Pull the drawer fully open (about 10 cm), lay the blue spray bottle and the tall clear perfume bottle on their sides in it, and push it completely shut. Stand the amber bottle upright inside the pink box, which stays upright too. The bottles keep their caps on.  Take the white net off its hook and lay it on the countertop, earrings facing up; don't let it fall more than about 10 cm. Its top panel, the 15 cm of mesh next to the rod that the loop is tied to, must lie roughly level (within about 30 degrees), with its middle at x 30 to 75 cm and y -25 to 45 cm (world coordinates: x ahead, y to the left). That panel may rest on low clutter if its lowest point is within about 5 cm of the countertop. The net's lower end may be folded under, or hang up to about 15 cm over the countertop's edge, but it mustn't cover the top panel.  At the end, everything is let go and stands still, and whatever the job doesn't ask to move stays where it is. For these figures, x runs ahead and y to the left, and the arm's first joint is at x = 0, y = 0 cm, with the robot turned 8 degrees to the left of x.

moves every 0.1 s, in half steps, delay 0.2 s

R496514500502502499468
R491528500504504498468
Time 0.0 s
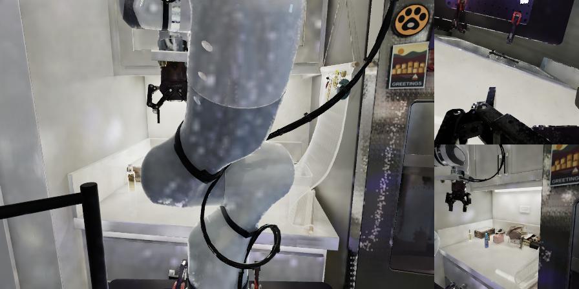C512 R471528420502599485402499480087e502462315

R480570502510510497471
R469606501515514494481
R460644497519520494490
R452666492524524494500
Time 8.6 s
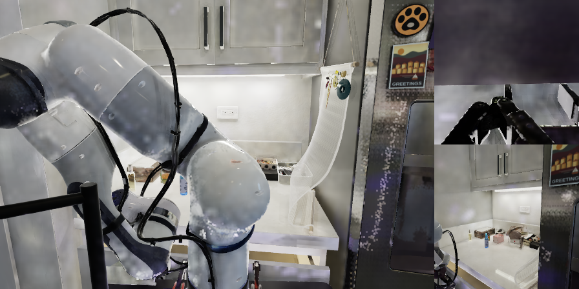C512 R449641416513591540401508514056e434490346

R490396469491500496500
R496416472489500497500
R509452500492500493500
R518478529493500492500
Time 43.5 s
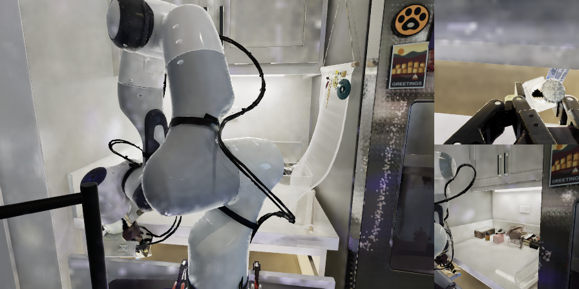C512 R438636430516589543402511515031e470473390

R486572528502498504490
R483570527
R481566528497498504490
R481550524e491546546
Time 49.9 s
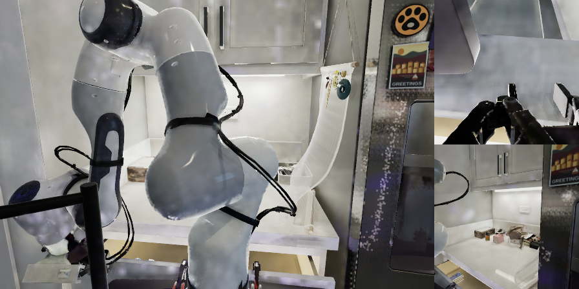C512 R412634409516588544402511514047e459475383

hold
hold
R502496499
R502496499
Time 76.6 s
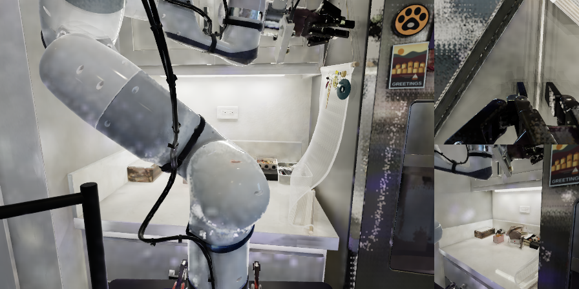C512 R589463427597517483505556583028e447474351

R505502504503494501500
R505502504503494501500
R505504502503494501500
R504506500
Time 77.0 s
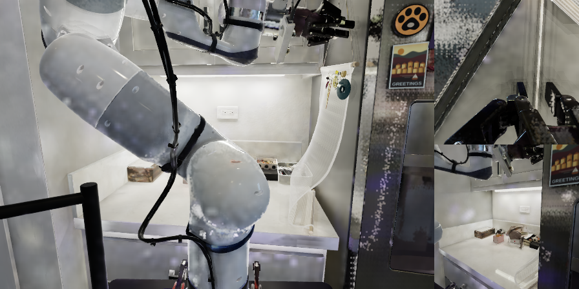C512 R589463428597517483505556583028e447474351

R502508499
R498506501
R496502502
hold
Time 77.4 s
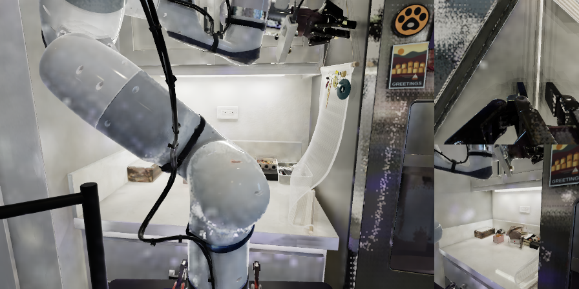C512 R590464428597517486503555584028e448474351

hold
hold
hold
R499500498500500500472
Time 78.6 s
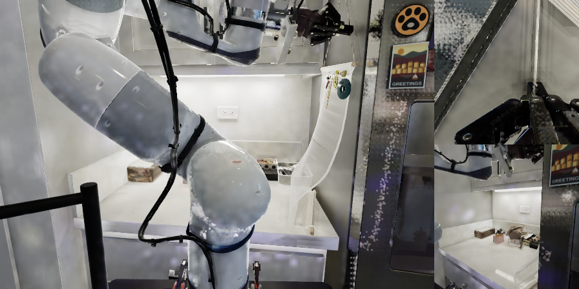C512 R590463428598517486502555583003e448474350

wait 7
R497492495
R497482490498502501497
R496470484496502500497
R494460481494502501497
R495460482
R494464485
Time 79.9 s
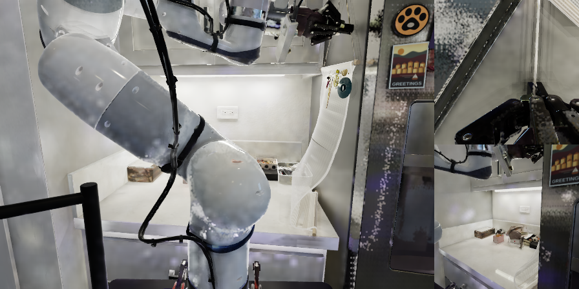C512 R590462427598516486502557582003e447474350

R483474489
R469482489
R450486488
R433488486
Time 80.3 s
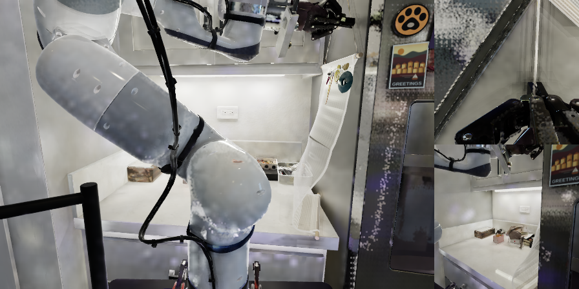C512 R589459425598516486503558581003e446475348

R431492483
R435498481
R456502483
R476504486501502506497
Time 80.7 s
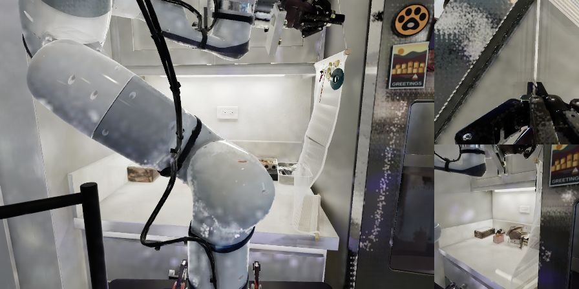C512 R580457425598514486503559581003e444477344

R490504490501502506497
R497504490502502508497
R498504492504502507497
R496502493504502507497
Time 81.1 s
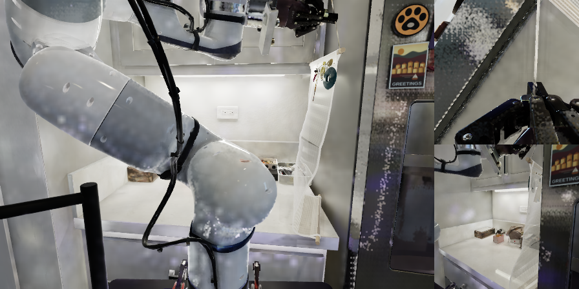C512 R577457424598514485503559581003e442479342

R497500495
R496496497
R496494500
R497494504
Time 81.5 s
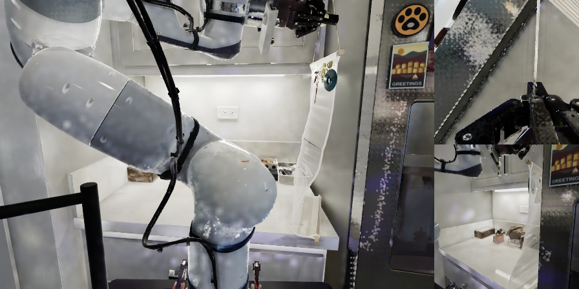C512 R577458423597517485503558581003e442479342

R499496503
hold
hold
hold
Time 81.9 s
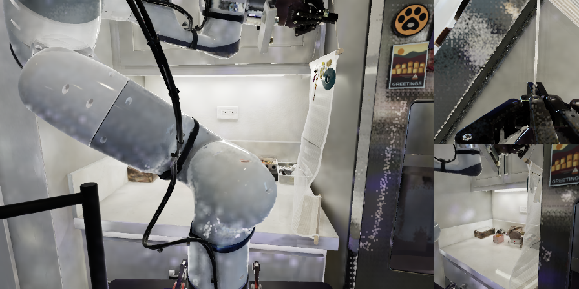C512 R577457423597517485503558581003e442479342

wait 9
R484500500501500502497
R467500498500500504497
R422502495502500512497
R383502491502498520497
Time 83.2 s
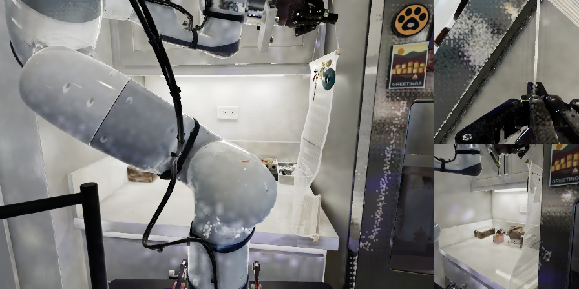C512 R576458423597518485502558582003e442479340

R348502492502498524497
R328504494502498529497
R321508502503500530497
R325512509503502535497
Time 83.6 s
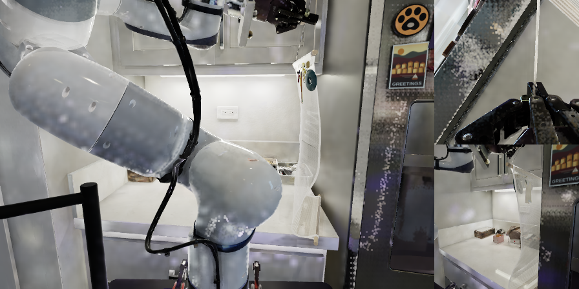C512 R560458422595530486495556583003e442481334

R331512519502502538497
R334512526503502539497
R337512532503502539497
R339512535504502541497
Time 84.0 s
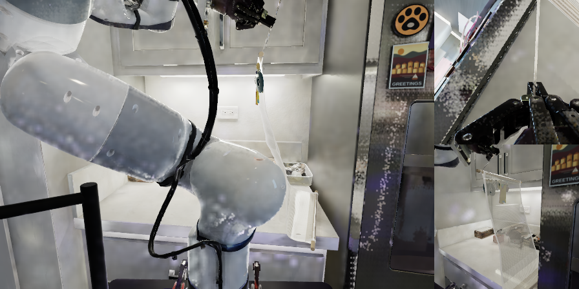C512 R529461423586550488483551585003e441483330

R341510539504502541497e524460553
R345510541506504540497
R347512545506506540497
R348514547507506542497
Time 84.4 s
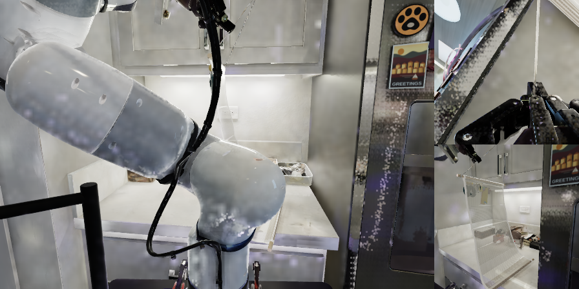C512 R503464425574567490471545585003e443480333

R349514548508506539497
R350514550508508539497
R351514549507508537497
R352516546507508537497
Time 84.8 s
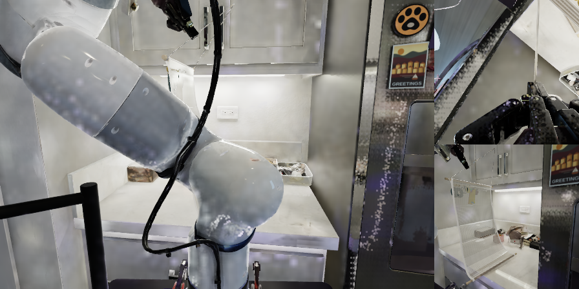C512 R478468430558581492462535585003e445476340

R355516547507508537497
R356518544507508537497
R383522541507508533497
R410528535505508529497
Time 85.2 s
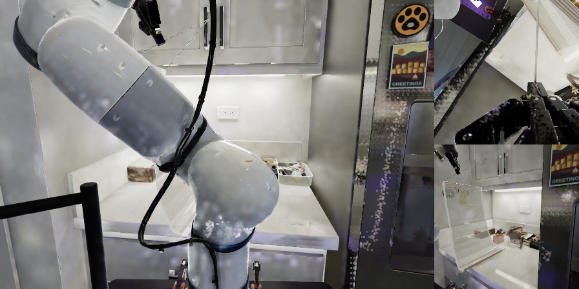C512 R455472435540591494455525586003e448474348

R469540526504510523497
R516554521502510517497
R566572516503510510497
R600586512504510507497
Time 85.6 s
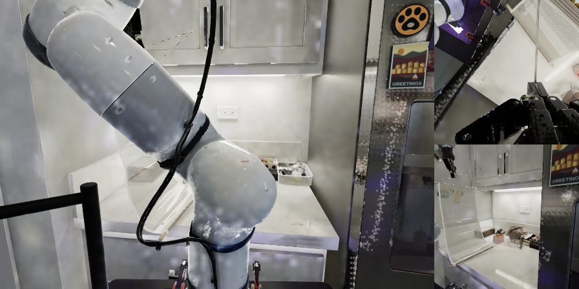C512 R445475437530595495453519586003e449473350

R624596505504508503497
R639602500504506498497
R644608497505506493497
R644610492506506490497
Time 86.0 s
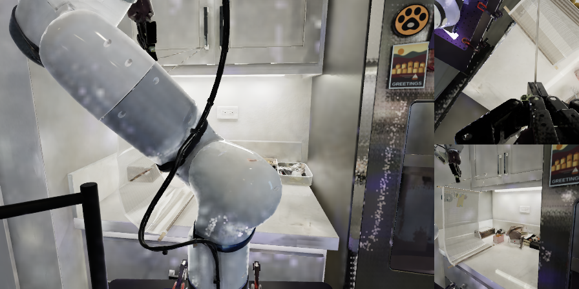C512 R455484439522597494453516587003e449473343

R640616490506506490497e471538434
R638618486507506487497e474538439
R631624486506506490497
R626626484506506490497
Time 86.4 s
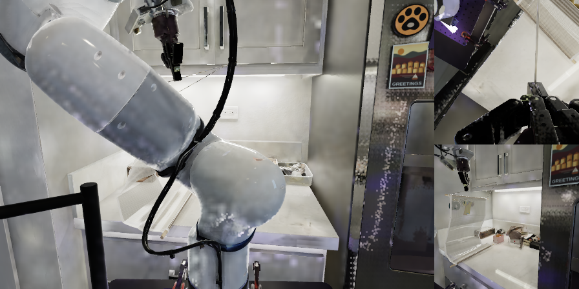C512 R474499439521598494453516587003e448475335

R623628483506506490497
R620630482505506488497
R616630482506504490497
R610630481507504492497
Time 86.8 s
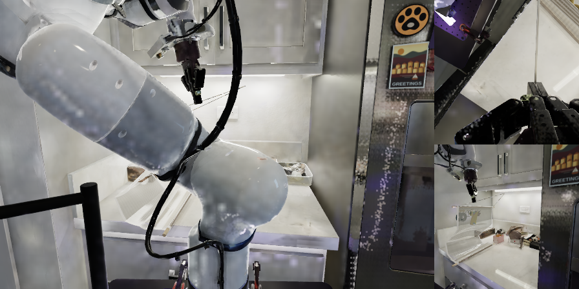C512 R487515438520598493453515587003e447477331

R601630481506504494497
R593632483508504498497
R583634485507504501497
R577634487508506502497e503498501
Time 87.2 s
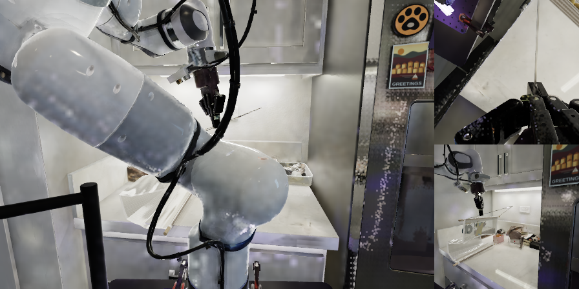C512 R502535436520598494453515587003e446478329

R573634488507506505497e513486511
R571632489507504508497
R580624488506504511497
R588614486506504511497
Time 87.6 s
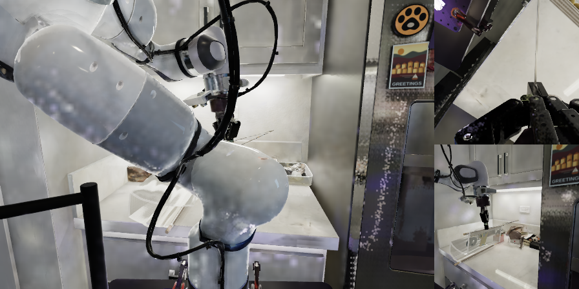C512 R511553435515599496453511587003e448476331

R602598486505504513497
R610586485505506513497
R612580484506506515497
R610580484504506516497
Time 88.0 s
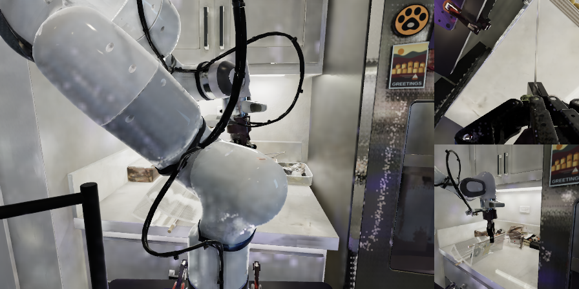C512 R521566433510599497452508587003e453471336

R596586484504504516497
R585590485504504516497
R570594487503504514497
R560598488503504514497
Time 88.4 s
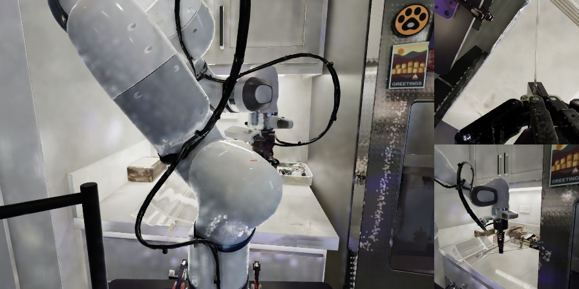C512 R536578431500600499452501588003e466463349

R551598488502502512497
R548598488501502511497
R541588487499502507497
R533576489
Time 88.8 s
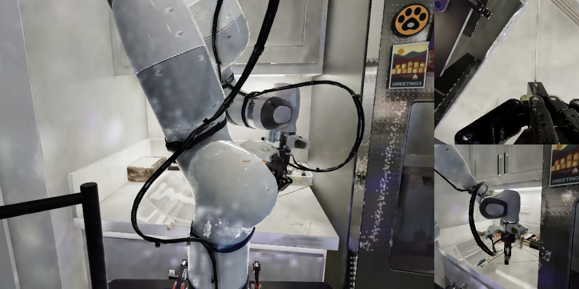C512 R542590431492600501453495588003e481458357

R526558493499500503497
R523546496
R521528497
R519516497
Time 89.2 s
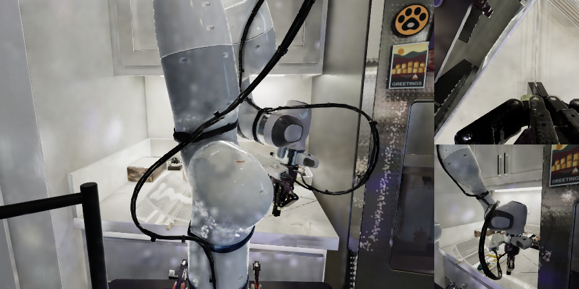C512 R546600430486599501454493588003e497456363

R516506496499500494497
R515502494498500492497
R516500491498500492497
R513500491498502492497
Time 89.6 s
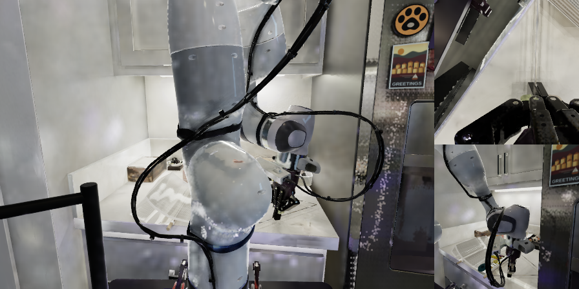C512 R546603430485599502453491588003e503457364

R509500491497504495497
R504500491
R502500492
R501500493
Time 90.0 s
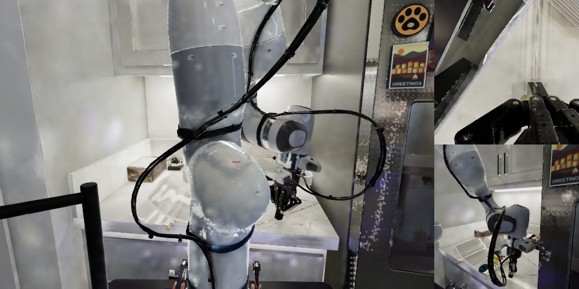C512 R548603430487599501453493588003e503457364

R499500494
R500498496
hold
hold
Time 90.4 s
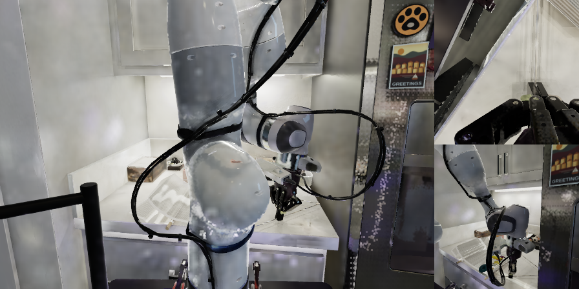C512 R548603430488599501454494589003e502457364

hold
hold
hold
hold
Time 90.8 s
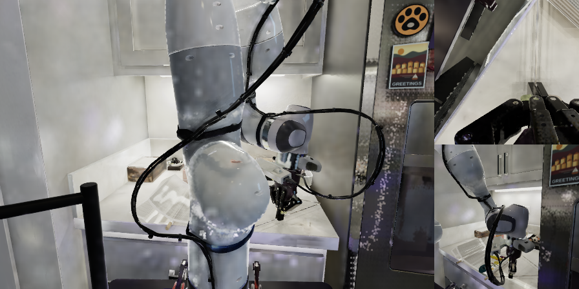C512 R548603429488599501454494589003e501457364

hold
R498500501501498502533
R498500501501498502533
R498500501501498502531
R498500501501498502522
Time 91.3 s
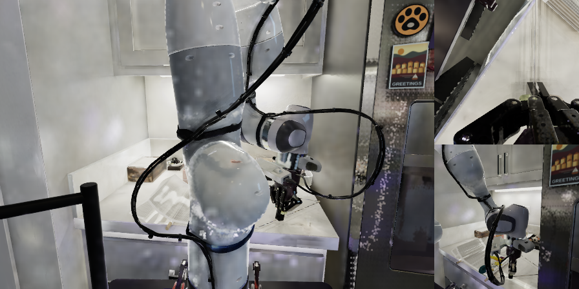C512 R548603429488599500454494589009e501457364

R498500501501498502514
R498500501501498502505
hold
hold
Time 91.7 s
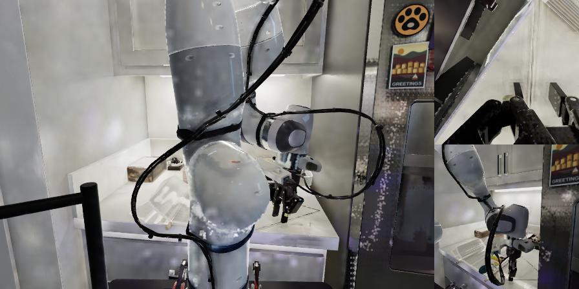C512 R548603429488599500454494588036e501457364

hold
hold
hold
hold
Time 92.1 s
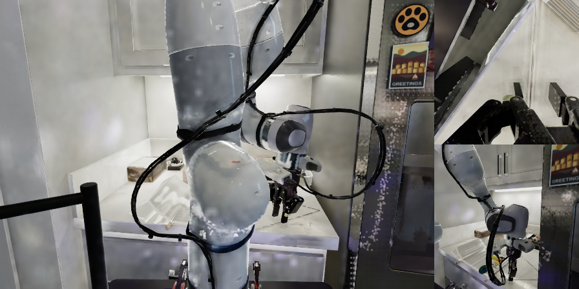C512 R548603429488599501453494588036e501457364

hold
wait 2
R500488500
R500474500
R504438498
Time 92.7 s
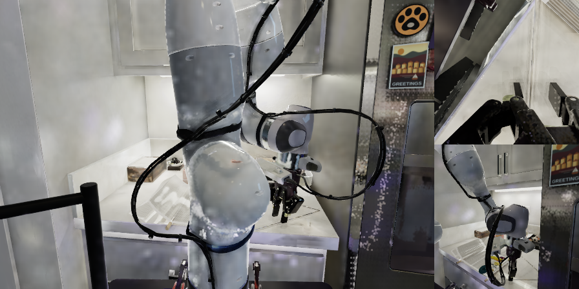C512 R548603429488599501453494588036e501457364

R509402495
R503362485
R494336472501500493500
R485336465500500491500
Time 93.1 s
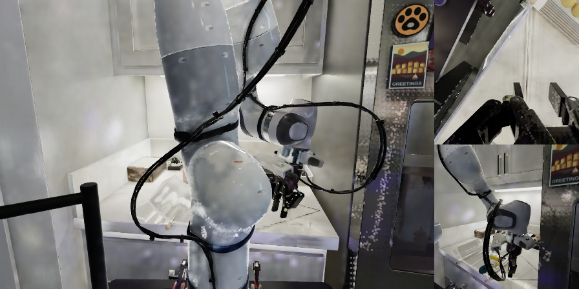C512 R548596429484599501454492588036e494457361

R481344458499500489500
R484382463499500489500
R490418469500502491500
R496458477499502494500e458518473
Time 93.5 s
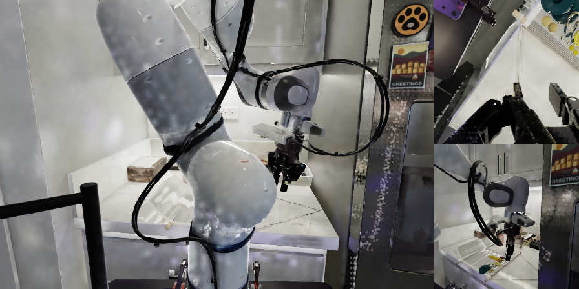C512 R545573426485599501453492588036e474460353

R503484485e485506485
R507498487
R508506486
R510508485
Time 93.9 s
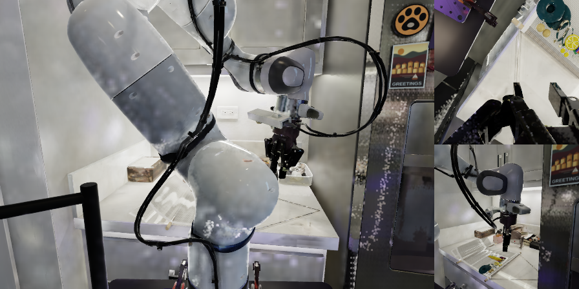C512 R543565424487599502452492588036e465463347

R508508486
R509508488
R510504490
R511502494
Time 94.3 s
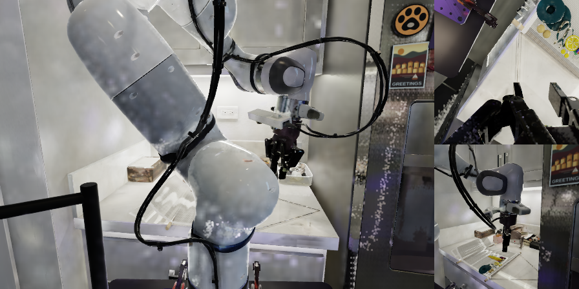C512 R543565423487599502453492588036e465463347

R510500497
R507500501
R505500502
R504500503
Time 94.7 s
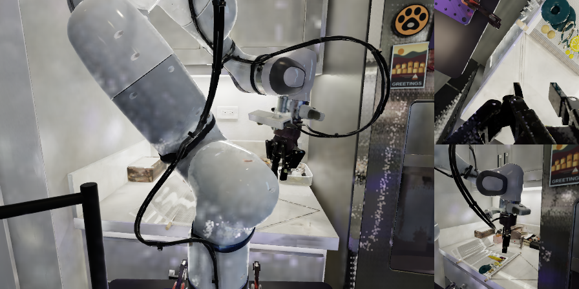C512 R544566422488599501453494588036e465463347

R505500504
R505500504
R502500504
hold
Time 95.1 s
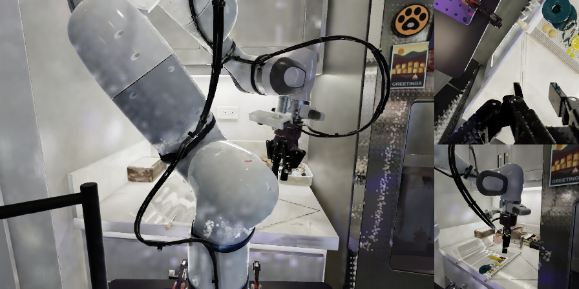C512 R544566422488599501454494588036e465463347

hold
hold
hold
hold
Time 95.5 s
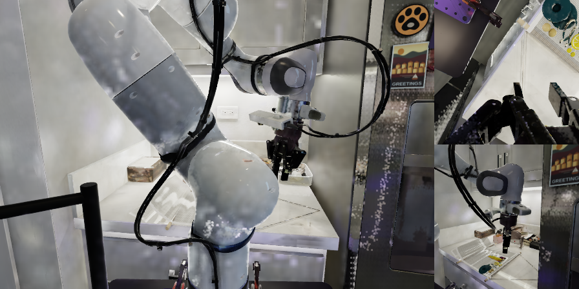C512 R544566422488599501454494588036e465463347

hold
hold
hold
hold
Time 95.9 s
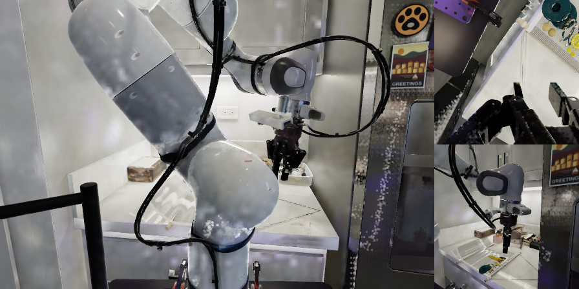C512 R545565422488599501454494588036e465463347

hold
hold
hold
hold
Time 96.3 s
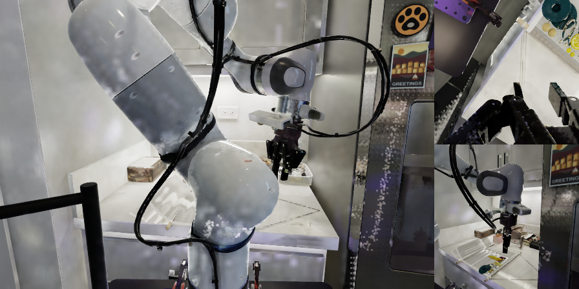C512 R544566422488599501453494588036e465463347

done
